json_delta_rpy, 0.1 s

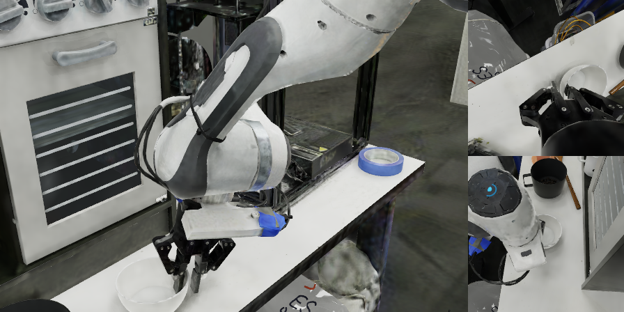R 573 1 23, 10 18 -98, 53 82 21, 24. Camera 108 548 611, 50 -74 -44, -83 -56 0

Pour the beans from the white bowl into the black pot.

{"arm": {"position": {"x": -0.6, "y": -1.2, "z": 5.2}, "rotation": {"roll": 0.1, "pitch": -0.1, "yaw": -0.1}, "grip": 0.75}}
